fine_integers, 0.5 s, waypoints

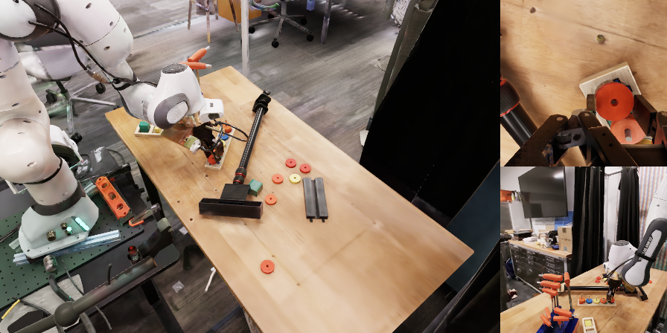R 451 -70 35, 17 -13 -98, -27 95 -17, 35. Camera 82 -814 862, 39 56 -73, 82 -57 0
45138,-6974,3544,-4250,29520,-2321,3547

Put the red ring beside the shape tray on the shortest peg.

45216,-6850,3287,-4698,30634,-1856,0
